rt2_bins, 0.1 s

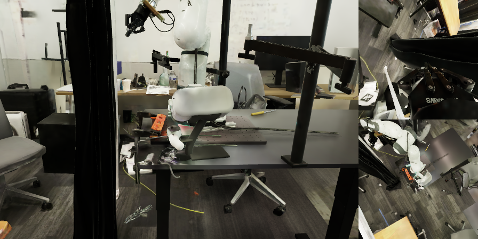R 314 -423 379, 52 38 -76, 66 39 64, 0. Camera 75 1127 435, -2 -95 -32, -100 2 0

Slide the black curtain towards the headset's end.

0 137 116 126 131 127 121 254
